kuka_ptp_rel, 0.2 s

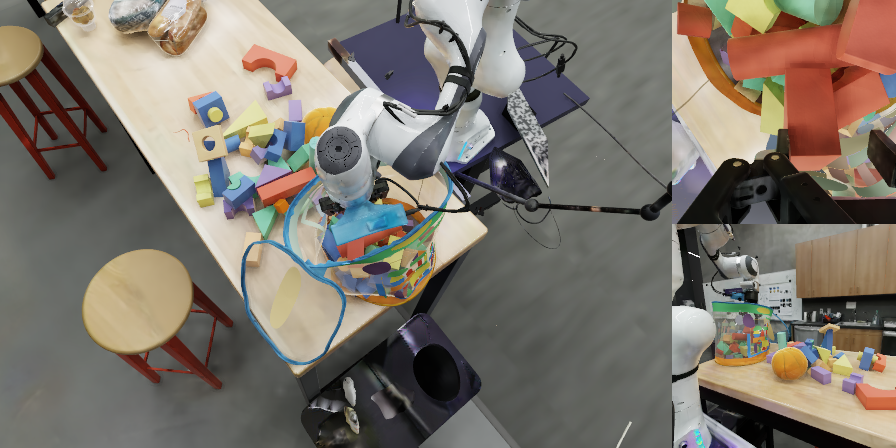R joints 18 1 3 -112 -3 97 129, 455 160 187, -25 -15 -96, 93 -32 -20, 57. Camera 770 551 1073, -25 -38 -89, -83 55 0

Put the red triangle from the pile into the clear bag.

PTP_REL {A1 0.00, A2 -0.01, A3 0.00, A4 -0.08, A5 0.03, A6 0.06, A7 0.00}
GRIP(55.8)
